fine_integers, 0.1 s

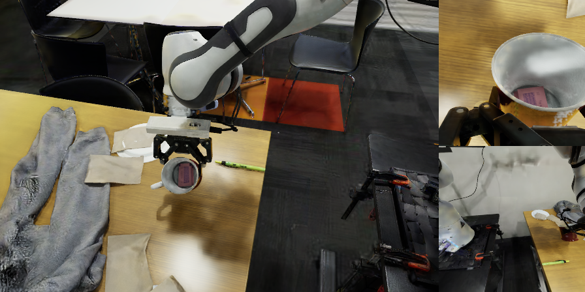R 677 -5 98, -5 37 -93, 99 15 1, 84. Camera 471 423 683, 17 -67 -72, -97 -25 0
67723,-479,9787,-18415,-21529,-3693,8365

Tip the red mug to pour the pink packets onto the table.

66976,-2772,10469,-19597,-23941,-523,4325
